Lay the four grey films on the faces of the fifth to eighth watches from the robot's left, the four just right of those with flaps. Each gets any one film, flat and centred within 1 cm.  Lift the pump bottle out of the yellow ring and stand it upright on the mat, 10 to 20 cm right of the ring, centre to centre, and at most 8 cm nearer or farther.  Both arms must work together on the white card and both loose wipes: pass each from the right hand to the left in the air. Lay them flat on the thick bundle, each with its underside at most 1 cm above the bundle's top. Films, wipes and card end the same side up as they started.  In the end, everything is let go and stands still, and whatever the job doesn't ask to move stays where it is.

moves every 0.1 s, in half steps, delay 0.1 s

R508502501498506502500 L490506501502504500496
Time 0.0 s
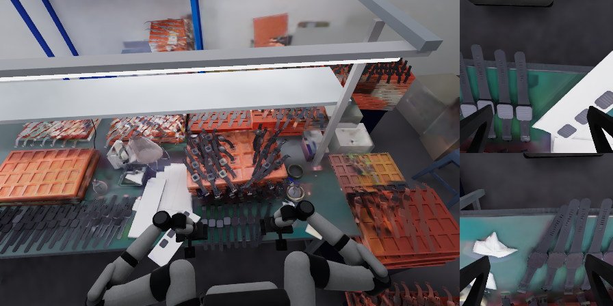C551 R547762344499600500400499494089e611704287 L457763337503600500400503491089e401705272

R518500503498512502500 L478510502504506498495
R524504502496516502500e512450495 L470514502504508498500e490470493
R524506500494514502500e512442497 L468518500504508500500e490470493
R530502504498514500500 L468512502504508502500
R523496512502510500500 L478506504504504500500
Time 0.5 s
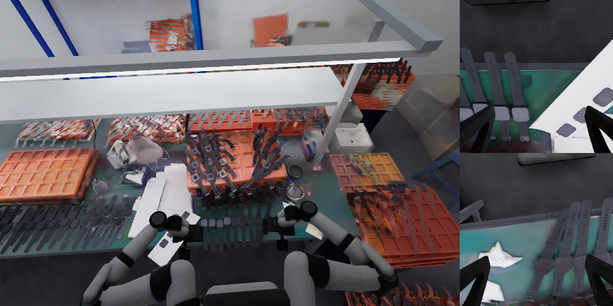C551 R550763344494600496400494505089e613698286 L452766337504600504400504499085e400702271

R522500504498510500500 L478512498504506498495
R518506497494514502500 L474514500506512498495
R528506500494518502500 L472518498506514500500
R528502504496518502500 L474518498506512498500
R526504502496514502500 L478516498504508498500
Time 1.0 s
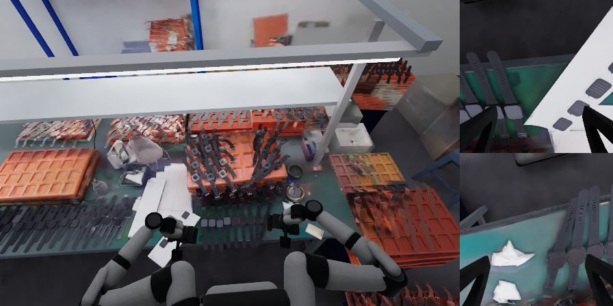C551 R555763345492600496402493517089e614690285 L446768338505599510400504509080e400703268

R522504500496514502500 L478516496504510498500
R524504502494516502500 L476514500506512496500
R528502502494516502500 L476516500506512496500
R526504502496518504500e498464500 L478520498506510496500
R522504500496514502500 L482516501506508496500
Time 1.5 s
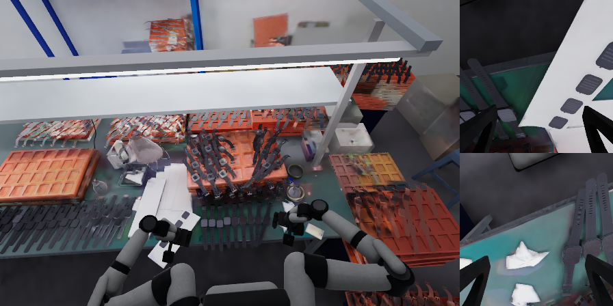C551 R560764346488599493405490531089e614683284 L439771339506599515402502521080e402711264

R524500504496514502500 L482514501506508494491
R523496510498516504500 L480512503506512494491e519544481
R528498508498518502500 L478516502506510494495e508518476
R526500504496516502500 L478512500508512499500
R522498506496514502500 L480510499508510499500
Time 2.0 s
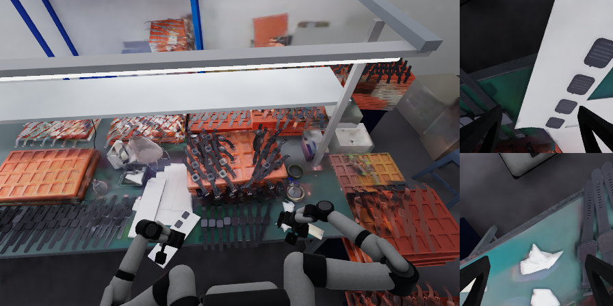C551 R566766346483598491411489544089e614677284 L433774340510597520405503531071e405720260

R524498506498514502500 L480514497506512498500e469434484
R522498506498516504500 L478518496504514500500e471432488
R528498506496516502500 L470520494504516502500
R526498508496516502500 L470520494506514500500
R522498506498514502500 L478520492504510498500
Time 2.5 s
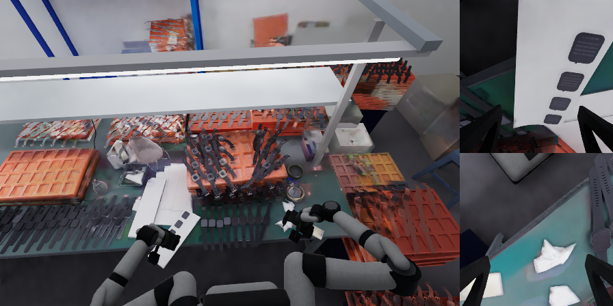C551 R571766346479597489418488555089e613674284 L427777341513595527409501542071e401710256

R522498506498516502500 L482522493504510498491e497486490
R524498506496516502500 L476520500506512498491e497484492
R526498508496516504500 L476526496504514498495
R524500506496516504500 L480530493504508502500
R514498503498510502500 L497526490
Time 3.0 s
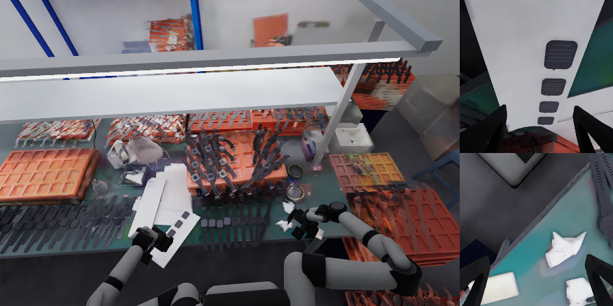C551 R576767348474596489427488567089e613673284 L420780342515593533414496551062e400707253

R506496500 L505518486
R502496502
R502496502
R502496502
R502496502
R502496502
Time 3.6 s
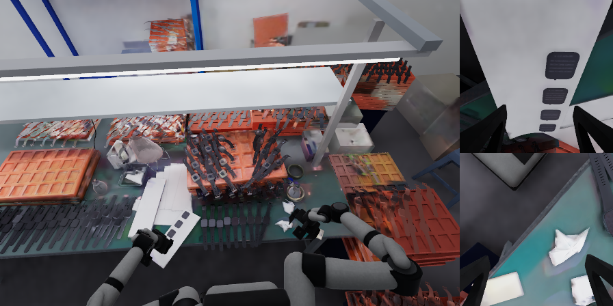C551 R577767347473596489429488569089e613672284 L420783341516594531414497552062e400707253

R502496502
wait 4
R512502501498508502500 L498504502500500498493
R524504502496518504500 L494508502500500498493
R530506502496522504500 L490514499
R524506504496518504500 L492514497
R524504506496518504500 L492512499
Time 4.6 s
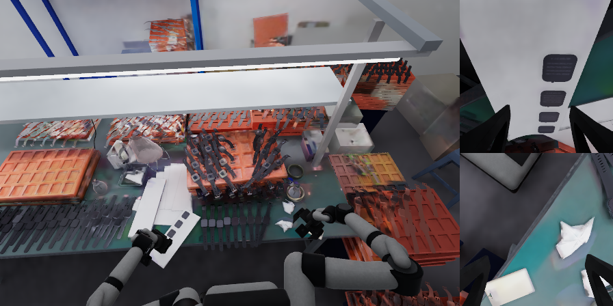C551 R582767348470595490437488577089e613671283 L419784341516593532415497552055e400706254

R526506504494520506500 L490514499
R528510500494520506500 L490514499500498498500
R526510500494516504500 L492516495
R522510498494518506500 L492516495
R524510496494520506500 L492516495
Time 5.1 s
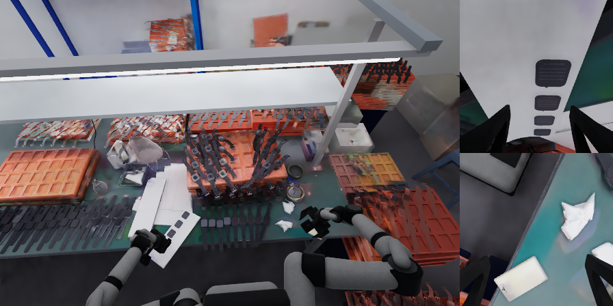C551 R588767350465593492450488586089e613671283 L418786342517593533414497552055e400706254

R526514496492520505500 L490516497
R522512498494518504500 L490516497
R524512498494518504500 L490516497498498498500
R522512496491518507500 L490514499
R528512498492520505500 L490514499
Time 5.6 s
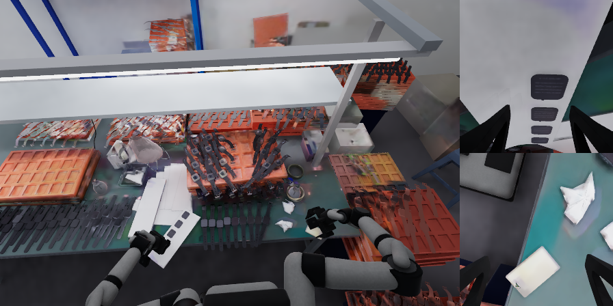C551 R595768351460591495467491594089e613672283 L416790342518593532414499551055e400705256

R518514495494518506500 L492508503
R516514495494516506500 L494502504
R518514495494516506500 L496502502
R516514495494514506500
R512514495494512504500
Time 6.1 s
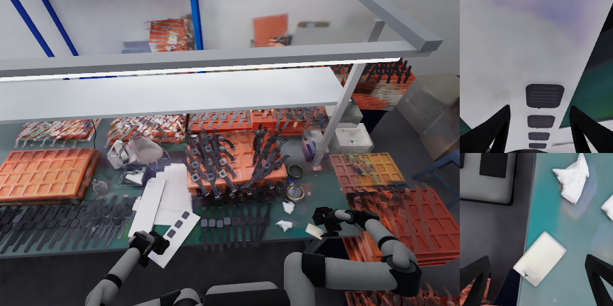C551 R602769352455589498482493598089e613673283 L415792342518593532414499551055e400705257

R512514495494512504500
R510512495494510504500
R511514493494508504500
R507512492496508504500
R506512494496506504500
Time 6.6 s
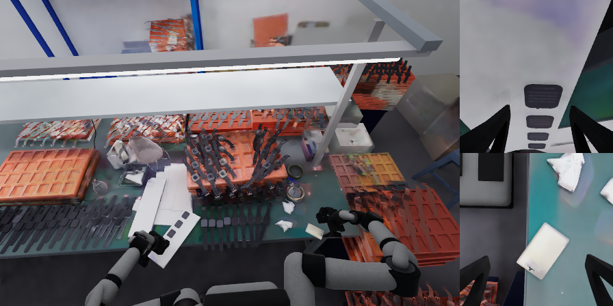C551 R605770353453588500491496600089e613675283 L415792342518593532414499551055e400705257

R506512494496506502500
R506512494496506502500
R504510496498504504500
R506510496498506502500
R504512494496504504500
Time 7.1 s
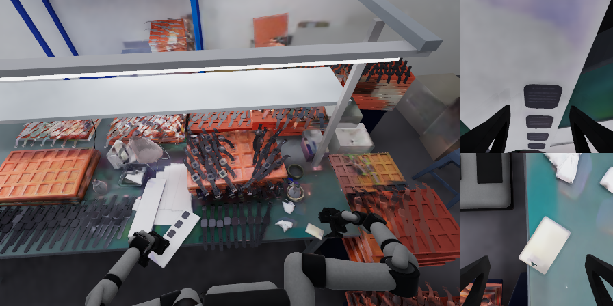C551 R608771352452588501497497600089e613676283 L414792342517593532414499551055e400705257

R504508496498504504500
R504510494498506502500
R502508498498504502500
R504510498496504502500
R506510496496506502500
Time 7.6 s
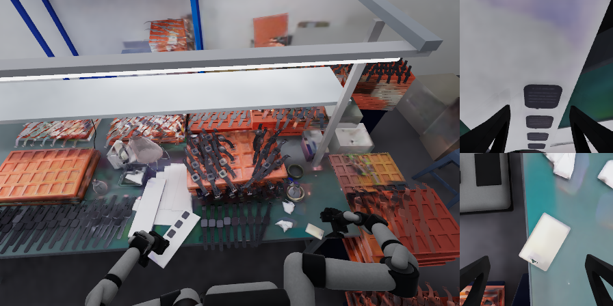C551 R610771353451587502500498600089e614677283 L414792342517593532414499551055e400705257

R498508496
R498508494
R498508496
R498508496
R496508494
R496508494
R498506498
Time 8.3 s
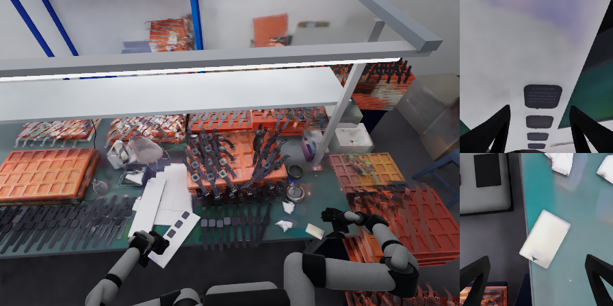C551 R611771353451587502502499600089e614677283 L414792342517593532414499551055e400705257

R498504498
R498504498
hold
hold
L502504500502504500492
L502508500502508500492
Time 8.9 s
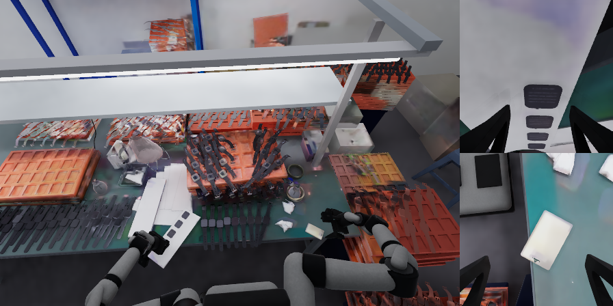C551 R610772352451587502503500600089e614678283 L415792342518593532414499551054e400704258

L502506500500510500500
L503496508502506498500
L503494510504504498500
L502500502
L502502500
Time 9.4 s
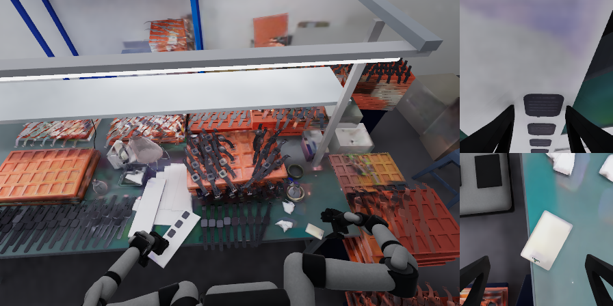C551 R610772352451587502503500600089e614678283 L414794342519593531416499554048e399702260

L502502502
L502504500
L502506498
L502508498
L500500500
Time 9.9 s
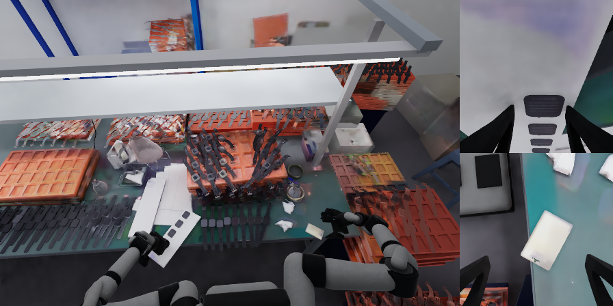C551 R610772352451587502503500600089e614678283 L415794343520593532417499555048e399702261

L500500500
hold
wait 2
L500504498
L500504498500500500478
L500504496500500500478
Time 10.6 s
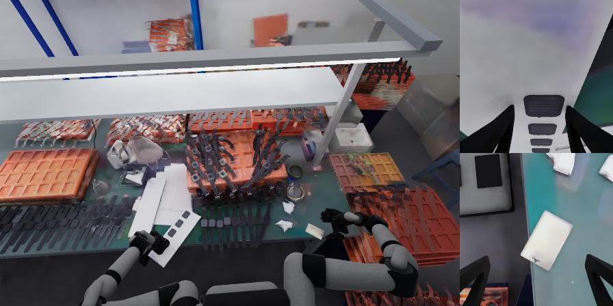C551 R610772352451587502503500600089e614678283 L415794343520593532417498555042e399701261

L500502498500500500489
L502500498500500498494
L500502498500500500494
L502502498500500500494
L502500498500500498504
hold
Le500496504
Le500494506
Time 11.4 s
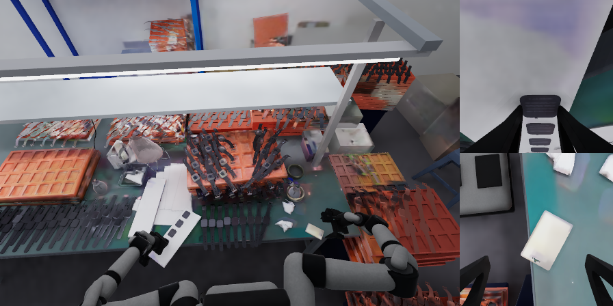C551 R610772352451587502503500600089e614678283 L415794343520592533417499555032e399701261

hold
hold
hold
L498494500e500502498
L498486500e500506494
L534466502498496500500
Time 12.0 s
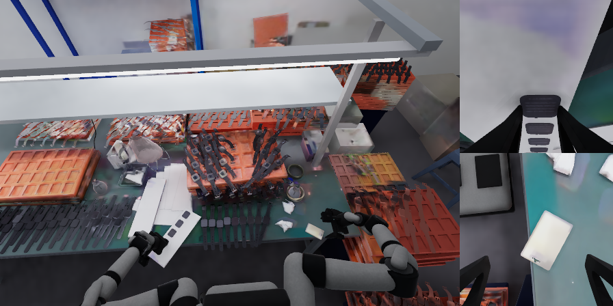C551 R610772352451587502503500600089e614678283 L414794343519593533416498555032e398701261

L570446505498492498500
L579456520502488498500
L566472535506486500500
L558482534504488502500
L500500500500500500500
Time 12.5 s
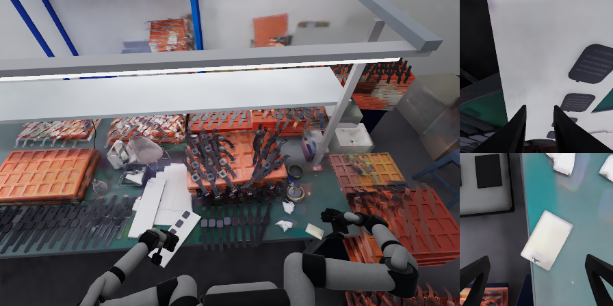C551 R610772352451587502503500600089e614678283 L431788344518593532411502545025e398700262

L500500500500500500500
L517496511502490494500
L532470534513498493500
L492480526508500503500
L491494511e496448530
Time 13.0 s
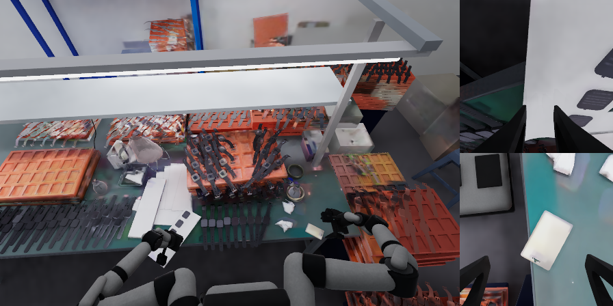C551 R610772352451587502503500600089e614678283 L434788344519593532410503544025e398700263

Le496450528
L488476525508500503500e497462518
L481466541512500507500
L491488515
L496500502
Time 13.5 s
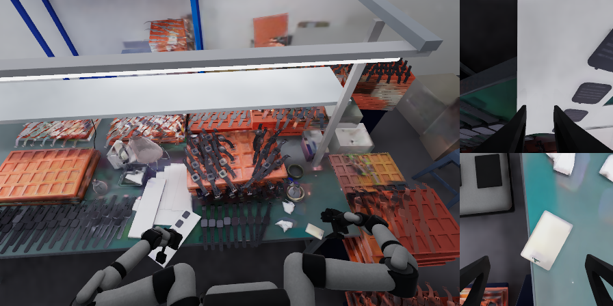C551 R610772352451587502503500600089e614678283 L433787345519593533410503544025e398694266

L496496506
L497492510
L497494508
L498496506
hold
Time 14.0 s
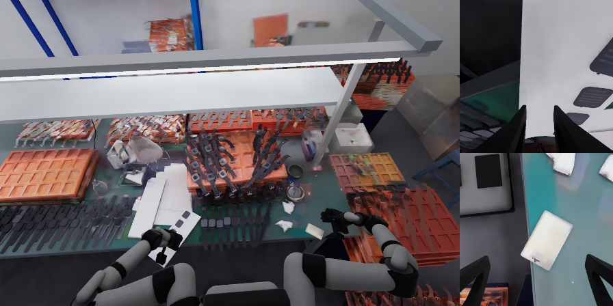C551 R610772352451587502503500600089e614678283 L433788345519593532410503544025e398694266

hold
hold
hold
L480498501502508502513
L462496499504516504513
L448498494504518506520
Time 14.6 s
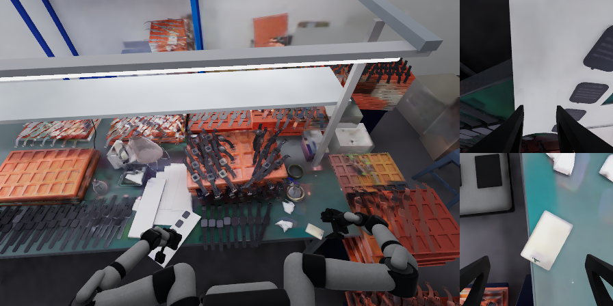C551 R610772352451587502503500600089e614678283 L431787346519592533412501547033e398693267

L450502493502518504514
L470502494500512502508
L476504494502510502507
L478504494502512502506
L470506494500512504500
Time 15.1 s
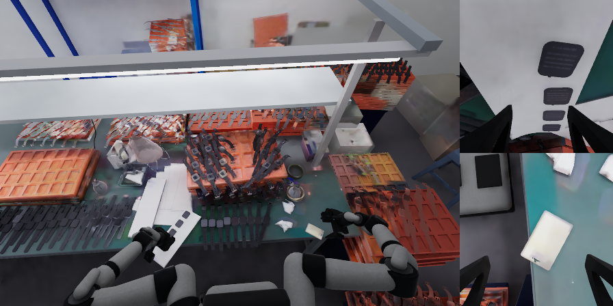C551 R610772352451587502503500600089e614678283 L422787345520592534418497557053e398687268

L482504495500508502500
L490506497e501486512
L490510495e501486516
L491520483494502502500
L491524479494500500500
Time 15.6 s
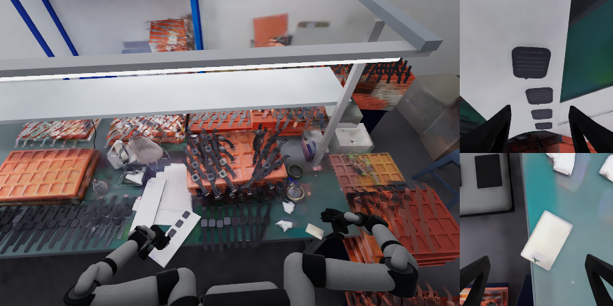C551 R610772352451587502503500600089e614678283 L417787346520592535421494561054e398684270

L492512493
L494506500e505482520
L496506500e506476526
L493510491
L494510494
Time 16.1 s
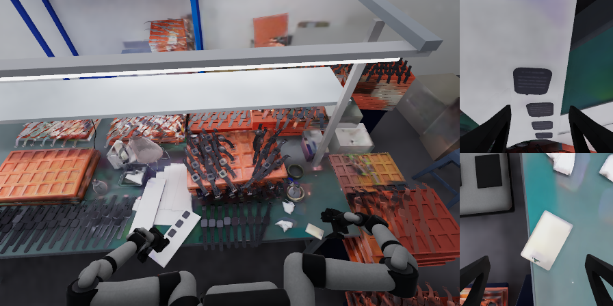C551 R610772352451587502503500600089e614678283 L415789345521592534421496561054e399683272

L502504498e501496508
L502502500e501494508
hold
hold
hold
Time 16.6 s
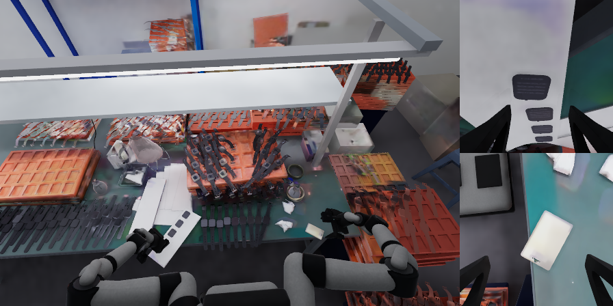C551 R610772352451587502503500600089e614678283 L415790345521592533421496561054e399682273

hold
hold
hold
L500500502
L502500504
L502500504e506484523
